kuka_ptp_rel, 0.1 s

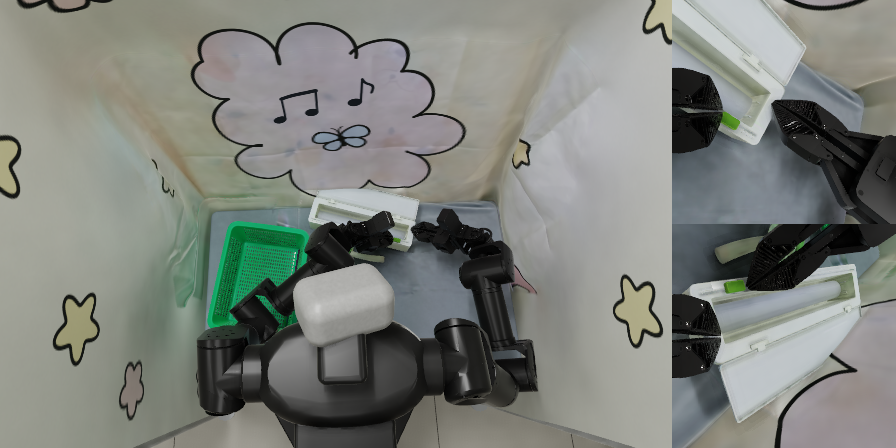R joints 11 -32 -6 -115 5 34 63, 408 -247 87, 41 58 -70, 82 -57 0, 0. L joints -23 4 -51 -105 -18 67 -46, 382 -169 90, 17 -63 -75, -97 -26 0, 0. Camera 18 -1 1388, 31 0 -95, -4 -100 -1

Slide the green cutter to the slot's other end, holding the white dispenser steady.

L: PTP_REL {A1 -0.79, A2 0.32, A3 -0.81, A4 -0.04, A5 3.91, A6 0.62, A7 3.39}
